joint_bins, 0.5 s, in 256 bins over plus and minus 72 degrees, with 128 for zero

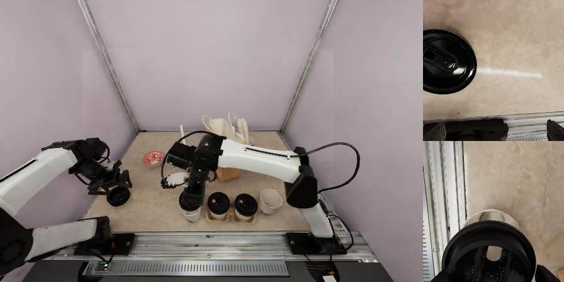R joints 75 126 129 -77 -5 -15, 112 71 176, -1 27 -96, 100 1 -1, 76. L joints 8 62 51 -76 13 -4, 164 385 135, 7 -21 -97, 19 -96 22, 94. Camera -155 -4 663, 77 0 -64, 0 -100 0

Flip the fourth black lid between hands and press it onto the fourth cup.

128 127 126 129 128 128 176 131 130 120 139 113 129 255
